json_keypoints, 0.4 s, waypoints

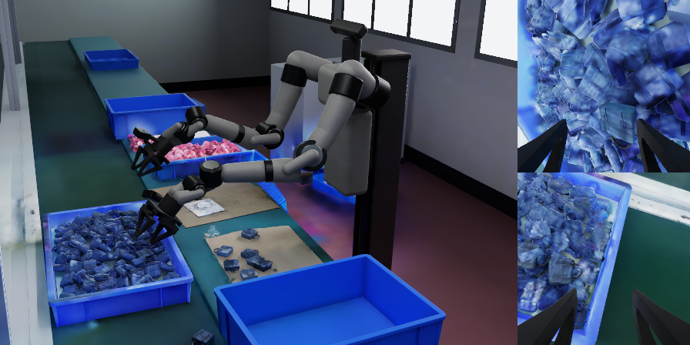R 658 -131 189, 77 8 -63, 24 -96 17, 46. L 694 187 106, 66 2 -75, -71 -30 -64, 58. Camera 912 1700 841, -32 -88 -34, -94 34 0
{"right": {"points": [565.2, -141.6, 264.4, 650.1, -100.1, 183.6, 665.9, -162.8, 194.6]}, "left": {"points": [614.2, 183.9, 195.9, 666.0, 174.9, 81.2, 721.4, 198.6, 130.9]}}

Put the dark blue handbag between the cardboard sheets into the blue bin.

{"right": {"points": [565.3, -142.0, 265.3, 650.3, -100.4, 184.5, 666.1, -163.4, 195.6]}, "left": {"points": [569.3, 186.7, 257.2, 619.3, 179.0, 141.5, 675.8, 202.2, 191.2]}}
